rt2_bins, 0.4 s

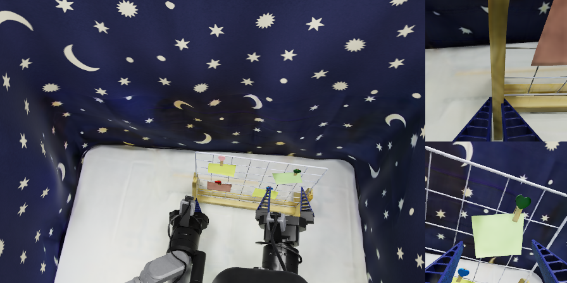R 415 -144 301, 100 -6 1, -6 -94 33, 85. L 440 117 74, 90 -6 -42, -6 -100 0, 13. Camera 75 54 1230, 45 1 -89, 7 -100 2

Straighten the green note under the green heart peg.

0 138 127 128 127 129 129 43 128 128 128 128 128 128 235
